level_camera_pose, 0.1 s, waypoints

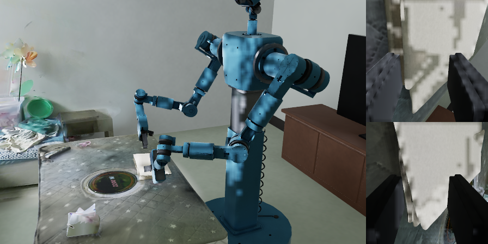R -208 817 1875, 19 59 -79, 14 -81 -57, 28. L -136 819 1574, -20 58 79, -15 -81 56, 29. Base. Camera 877, 0 34 94, 100 0 0
R448704719519559421514419443028 L466705644480558579485419556029 B500500500

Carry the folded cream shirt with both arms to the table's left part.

R448706718519559421514419443027 L466707643480558579486419556029
